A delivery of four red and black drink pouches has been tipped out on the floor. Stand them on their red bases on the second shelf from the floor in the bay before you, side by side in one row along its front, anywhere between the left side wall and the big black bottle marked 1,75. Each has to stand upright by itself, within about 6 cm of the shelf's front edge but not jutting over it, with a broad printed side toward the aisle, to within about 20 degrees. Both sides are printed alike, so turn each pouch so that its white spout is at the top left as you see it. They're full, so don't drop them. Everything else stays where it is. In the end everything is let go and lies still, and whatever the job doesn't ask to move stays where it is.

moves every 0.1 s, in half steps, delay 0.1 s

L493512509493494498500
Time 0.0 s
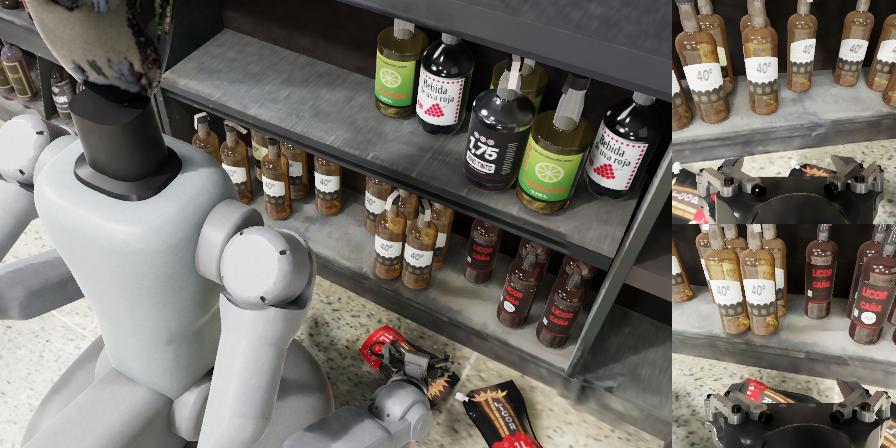C547 R540798439523554581596499473097e456728329 L422801512554558561575500434097e330723404

L487522518486488497500
L475540535474478493500e509532529
L468554546467472491500e512542543
L460562558461468493500
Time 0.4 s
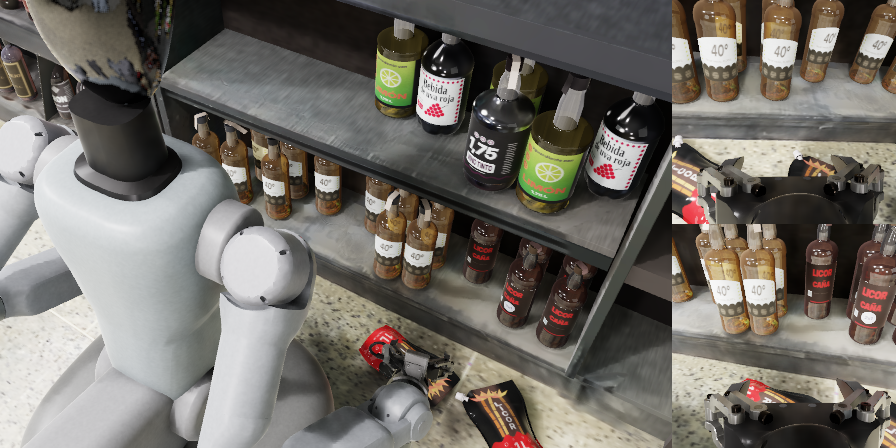C547 R540798439523554581596499473097e456728329 L420807515550565558582487444097e333727407

L458566558456464491500
L459558562457462493500e551564556
L460556558457464494500e491540602
L466546551464472494500
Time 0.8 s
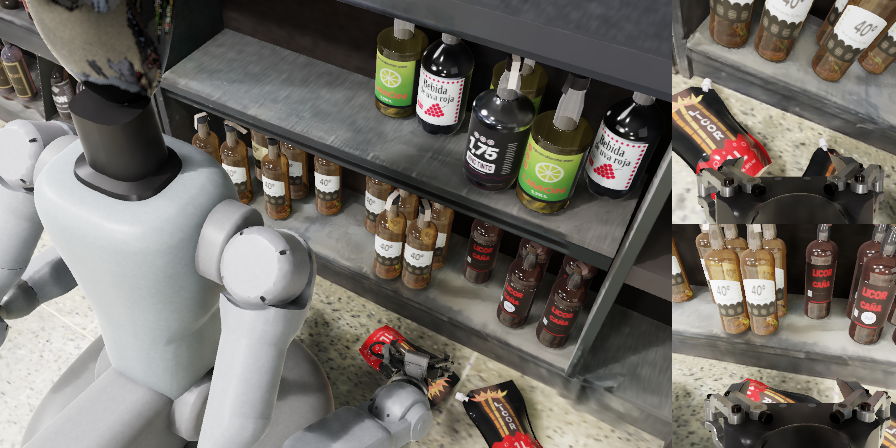C547 R540798439523554581596499473097e456728329 L414818525541579546591468475097e340739417

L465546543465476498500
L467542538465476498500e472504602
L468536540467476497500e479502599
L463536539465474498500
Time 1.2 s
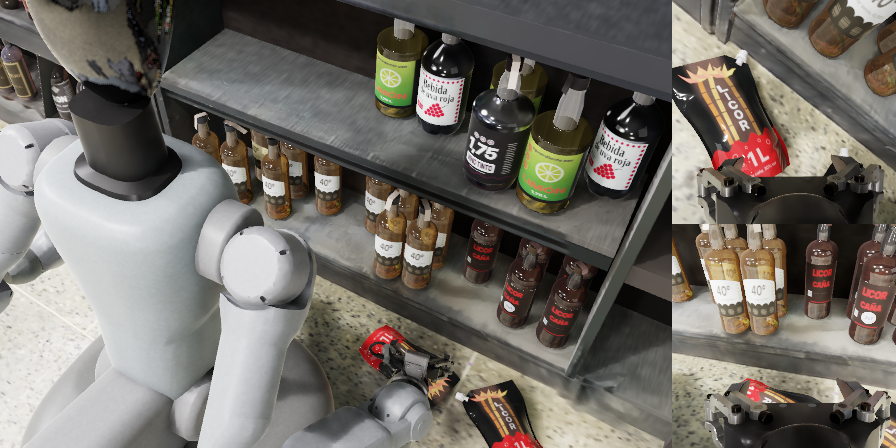C547 R540798439523554581596499473097e456728329 L409825533537588531592461502097e335742439

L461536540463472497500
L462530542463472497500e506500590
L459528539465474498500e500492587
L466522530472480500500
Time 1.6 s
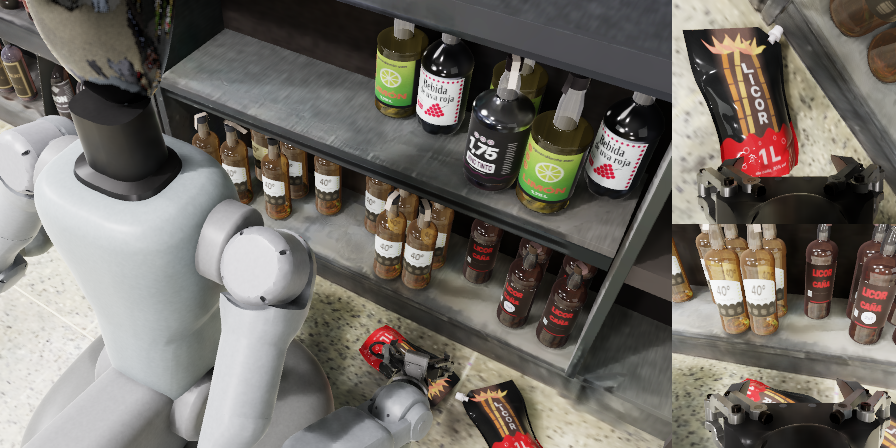C547 R540798439523554581596499473097e456728329 L404829540536592513587462530097e335743456

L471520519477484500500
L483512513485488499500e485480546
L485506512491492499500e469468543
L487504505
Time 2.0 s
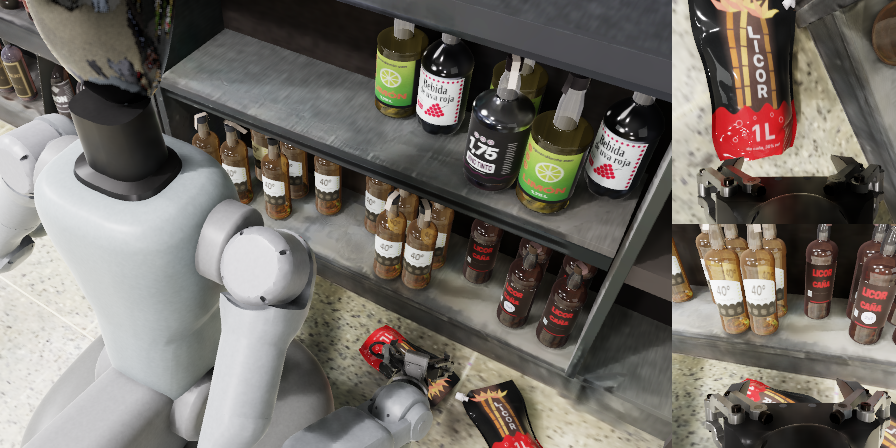C547 R540798439523554581596499473097e456728329 L400831545536593504583466545097e335741467

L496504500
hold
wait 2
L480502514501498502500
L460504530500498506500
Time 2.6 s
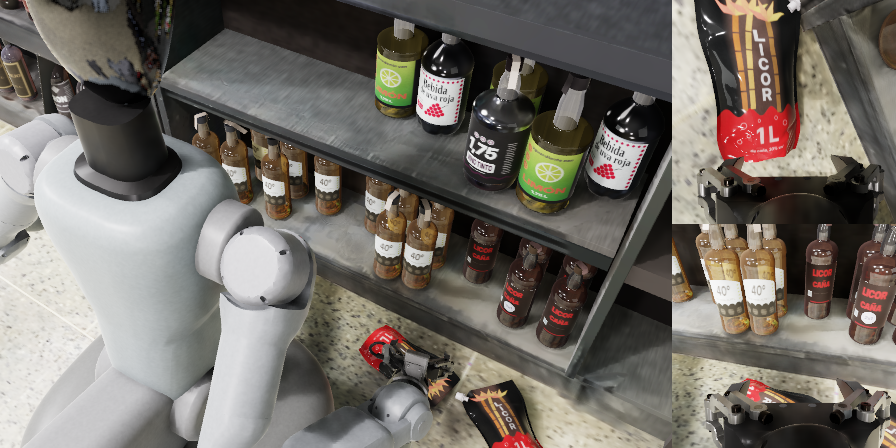C547 R540798439523554581596499473097e456728329 L399831545536593503583467545097e333738470

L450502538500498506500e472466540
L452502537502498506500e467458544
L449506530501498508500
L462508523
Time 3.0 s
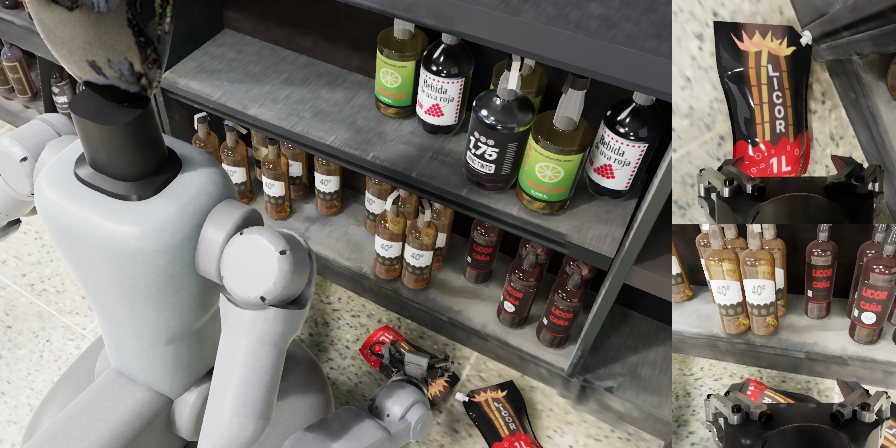C547 R540798439523554581596499473097e456728329 L390832552532595504583470547097e329733476

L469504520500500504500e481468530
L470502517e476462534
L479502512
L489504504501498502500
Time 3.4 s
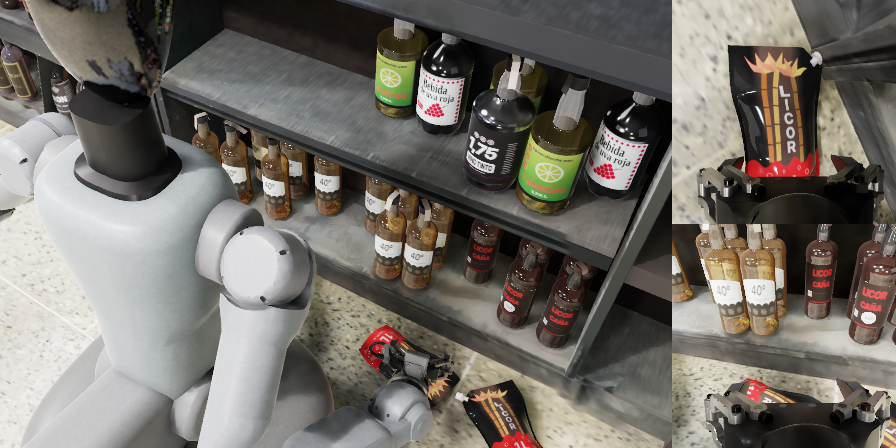C547 R540798439523554581596499473097e456728329 L384832556530595504584472547097e326728482

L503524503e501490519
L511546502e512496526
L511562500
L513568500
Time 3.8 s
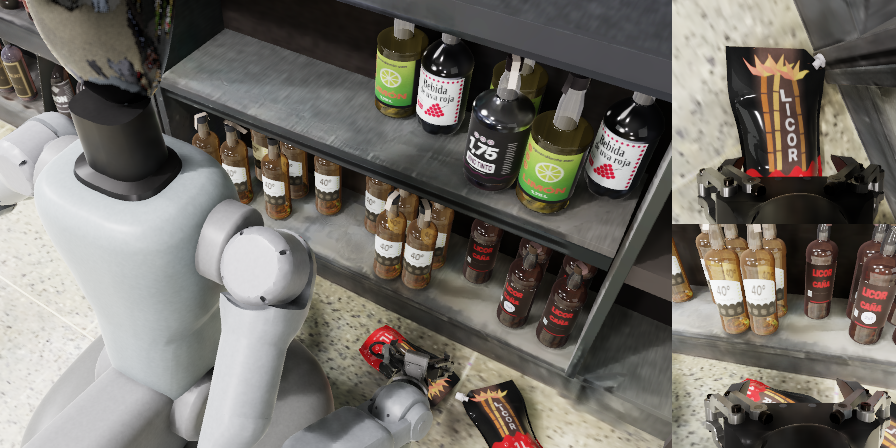C547 R540798439523554581596499473097e456728329 L385838558529595506583472547097e328727485

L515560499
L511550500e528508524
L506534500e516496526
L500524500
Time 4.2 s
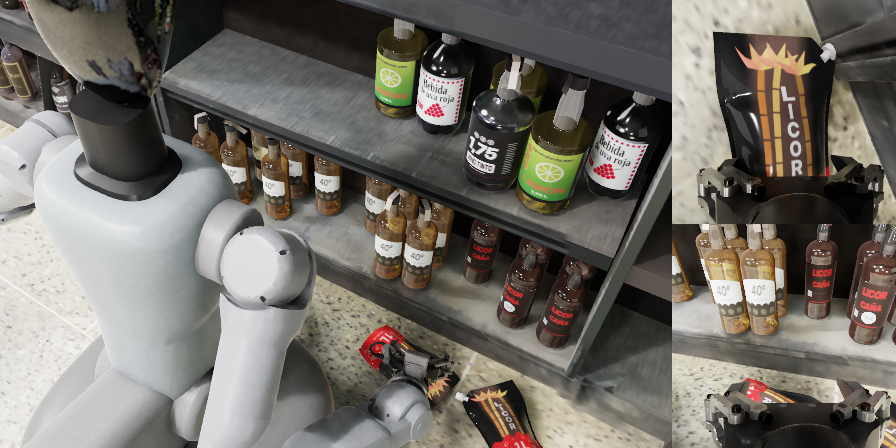C547 R540798439523554581596499473097e456728329 L388849558530595505583472547097e334731488

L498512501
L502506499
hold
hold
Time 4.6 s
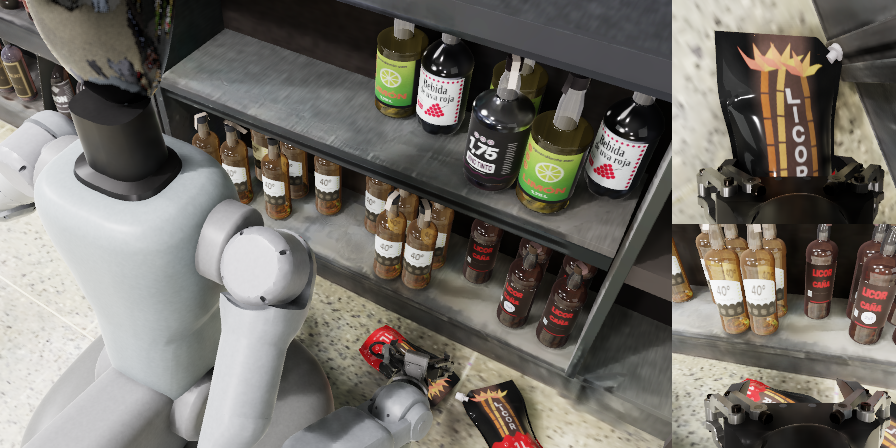C547 R540798439523554581596499473097e456728329 L388852558529596505583472548097e335731489

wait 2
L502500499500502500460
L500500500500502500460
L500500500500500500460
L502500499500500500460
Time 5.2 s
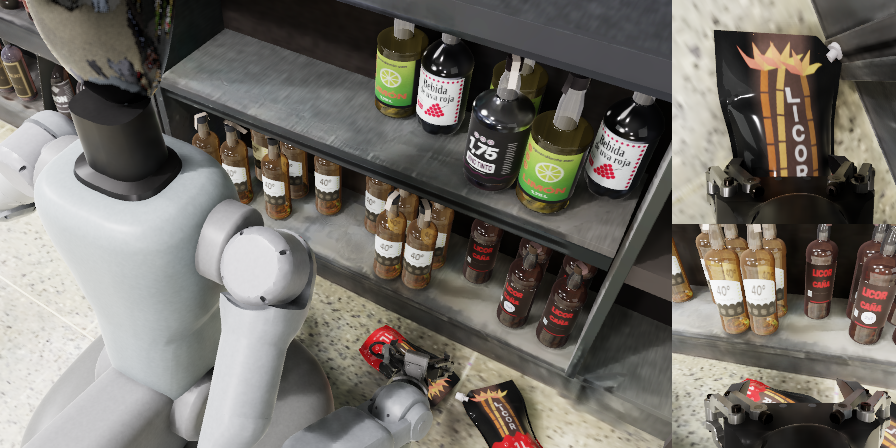C547 R540798439523554581596499473097e456728329 L388852558529596505584472547085e335731489

L502500499500500500460
L500500500500500500460
hold
R493490511503494501500 L504480505
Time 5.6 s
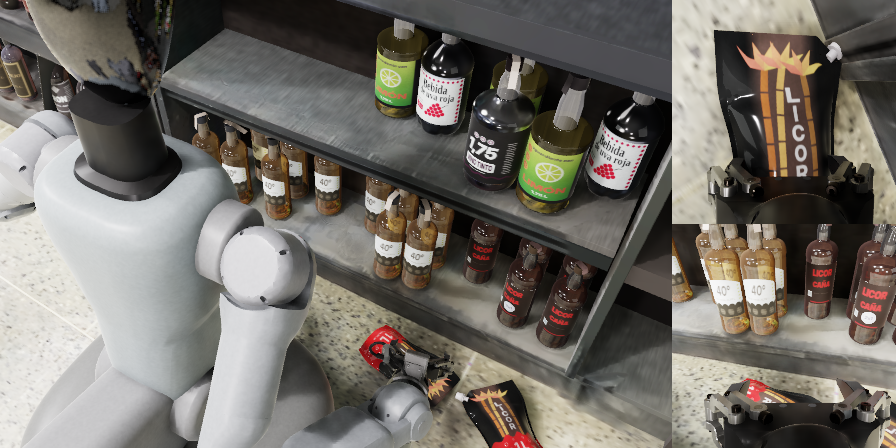C547 R540798439523554581596499473097e457728328 L388852558529596505584472547084e335731489

R484480521505486502500 L507460512
R475462537510478505500e559486476 L497436480501504497490
R471450547513472506500e575488477 L489418453504506492490
R457444552513464506500 L499412417508520486490e394398473
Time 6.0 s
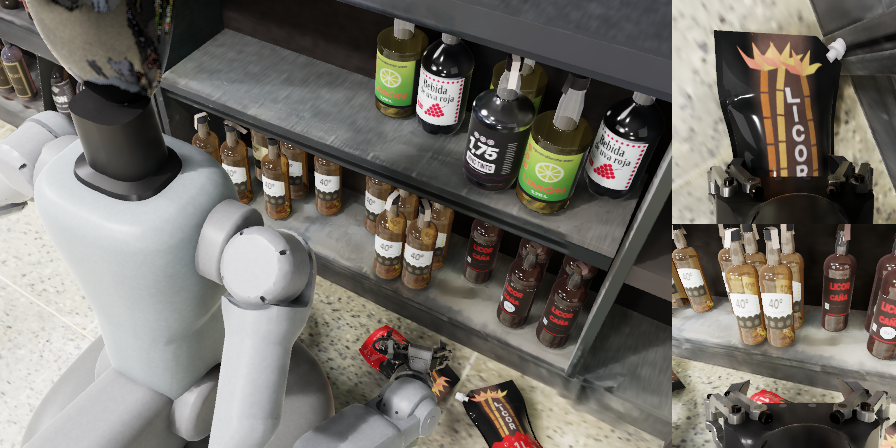C547 R536793444512550586599504484097e464727327 L387844554529596504584473547083e329726487

R455436557515460505500 L525406406514530480490e398376484
R455432557515460505500 L561394411520540473490
R456434555515462507500 L580392417522546468490
R456432553515462507500 L596384437525546463490
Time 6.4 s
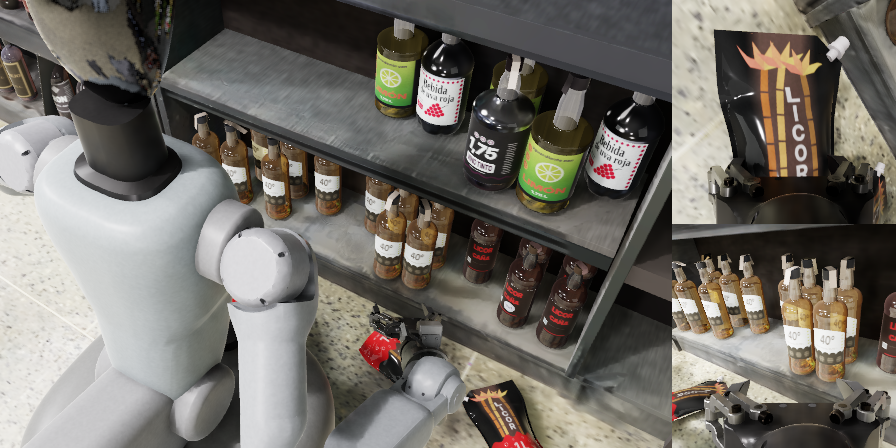C547 R528780455485540590599509512097e479727326 L389828535543590506587457525083e311704484

R454432549515462507500 L596384447527544464490
R453430547515462505500 L598384453529544464490
R453430545515462505500 L601386450528546462490
R450428542515462507500 L600384452528544460490
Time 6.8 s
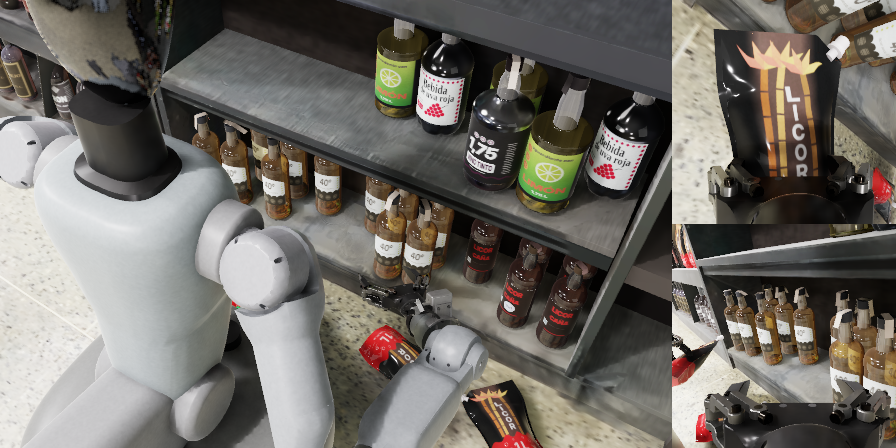C547 R519766466459528587591511539097e495730332 L404808524566575505575435488083e306686487

R451428540515462507500 L597382456528544460490
R451426535515462505500 L595382456530544459490
R452424533515464505500 L595380458531542457490
R451424529515464505500 L593380457529542457490
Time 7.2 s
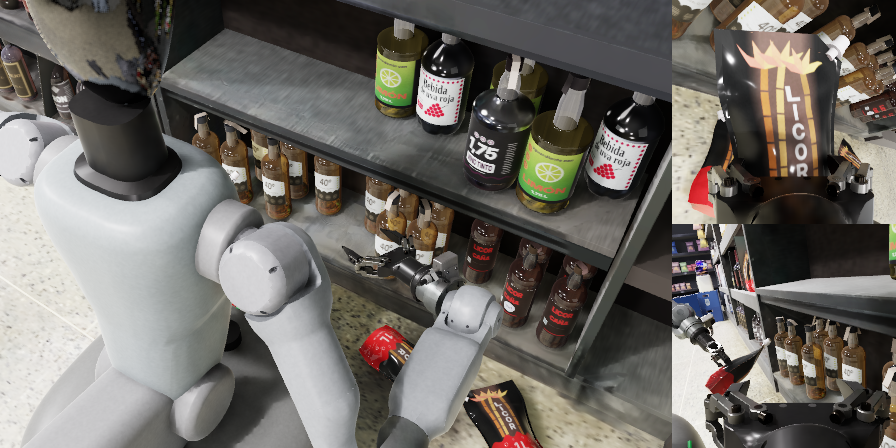C547 R509751474436516575577509563097e510732342 L419788515583555494546425453083e307679491

R450424525515464505500e583484557 L594376461531542457490
R451422523513464506500e585476556 L590374462531542457490
R448428515512464504500 L587376459530542455490
R454430513512468504500 L585376460528540455490
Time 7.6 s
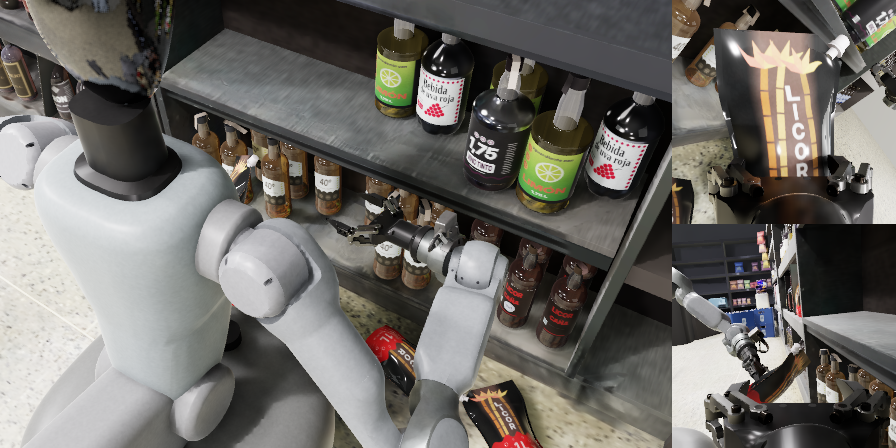C547 R500734480418506557558503582097e525731355 L435769507591533476506431428083e307689488

R457434512511470507500e555482561 L582376463529540457490
R467444508510476505500e554472548 L578376463531540457490
R475464503505480502500 L575376461532540454490e563598519
R482474503503486503500 L572376458532540454490e578596531
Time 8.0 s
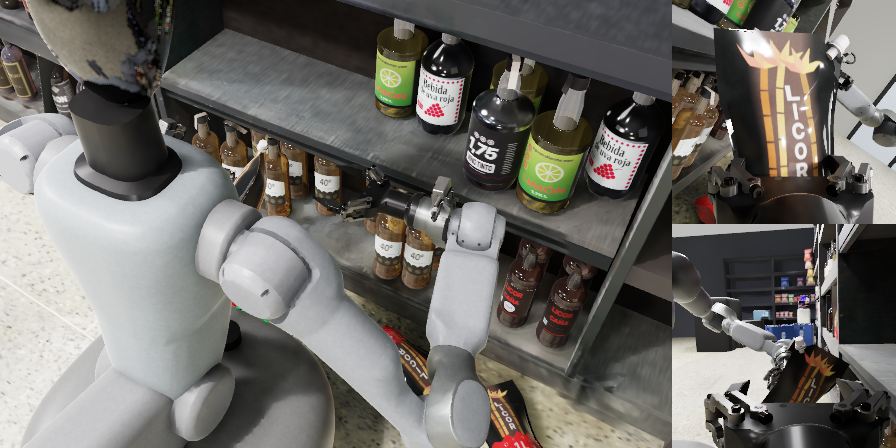C547 R492721483409499541541498591097e535728366 L451749500587515454466451420083e315707489

R489480504503490503500e530476517 L571376461531540457490
R494490500e532464501 L563386462528536460490
R500504500 L555394465527532462490
R500506500 L543416471521528471490
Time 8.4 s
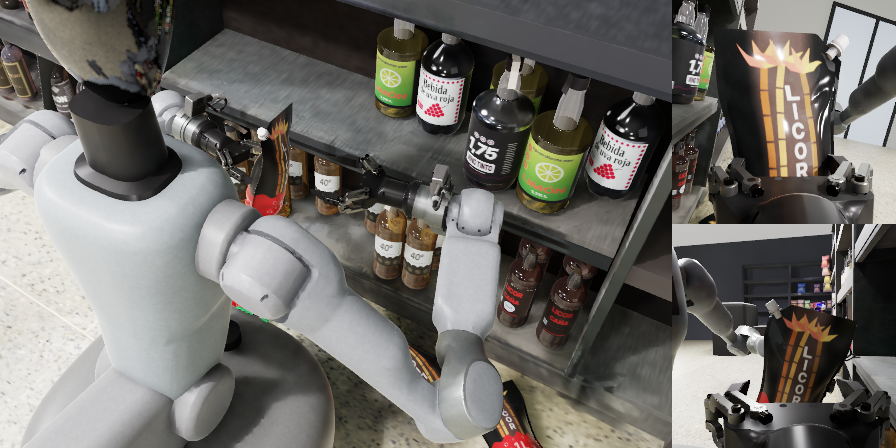C547 R490718483406497535535496594097e540725370 L465729493574505433435482427083e332722497

Re518474491 L536426476518522474490
Re522466490 L524448485512514481490e540492539
R504506499 L515460490508510486490e523482534
R502500499 L506476498504504492490
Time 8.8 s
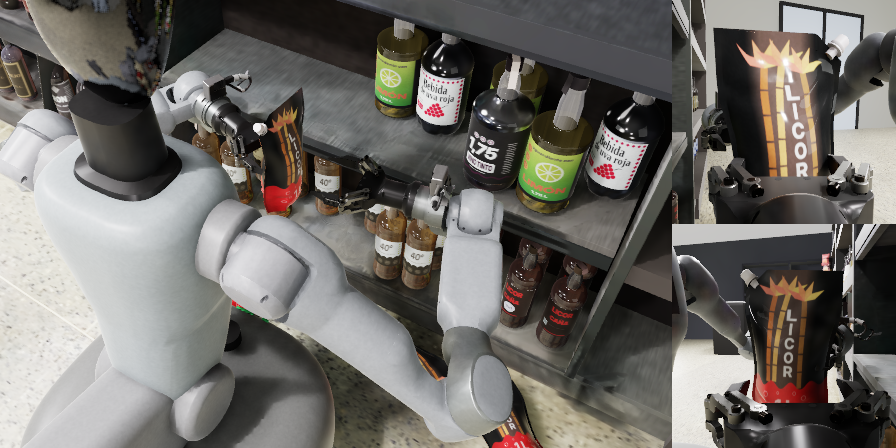C547 R490718483406497535535497594097e542721369 L472718490564503423423500436083e344725505

L502482499
L499486498
L500484500
L500484500
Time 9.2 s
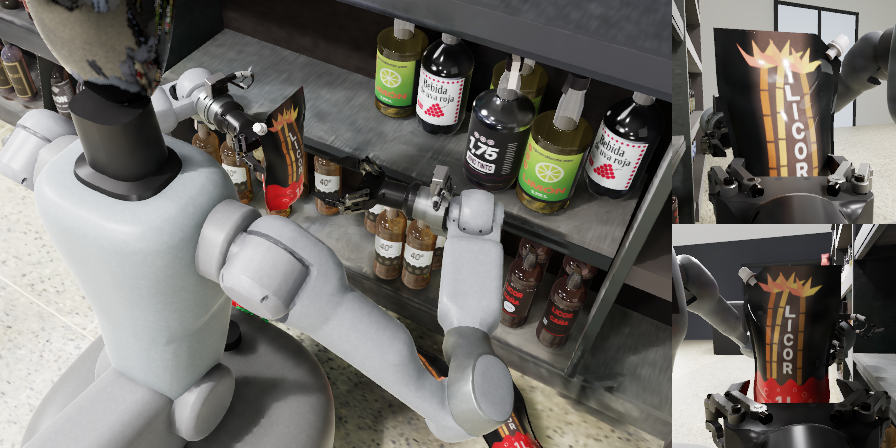C547 R490718483406497535535497594097e542721369 L473718490564503423423502437083e345724507

L500488500
L502490499
L502494499
L500496500
